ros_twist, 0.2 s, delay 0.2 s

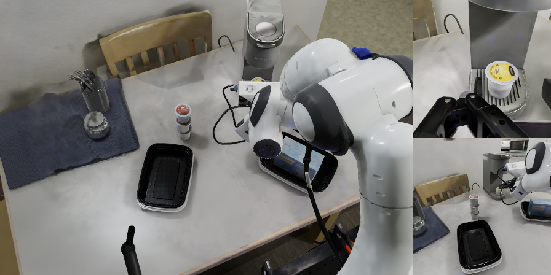R 661 -133 125, 79 -46 -40, -50 -87 0, 66. Camera -49 413 1159, 50 -25 -83, -45 -89 0

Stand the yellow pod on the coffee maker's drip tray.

twist: {linear: {x: 0.000, y: 0.000, z: 0.000}, angular: {x: 0.00, y: 0.00, z: 0.00}}
gripper: {position: 0.066}
